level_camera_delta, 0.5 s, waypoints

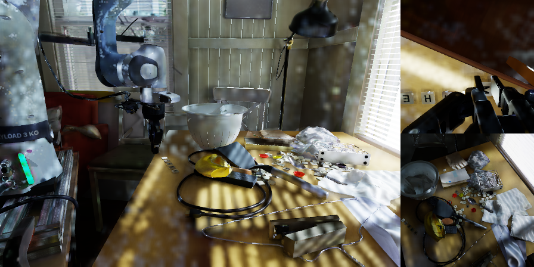R -159 282 804, -2 100 -2, -40 1 92, 17. Camera 315, 0 27 96, 100 -1 0

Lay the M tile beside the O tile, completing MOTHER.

R514511518502498498483
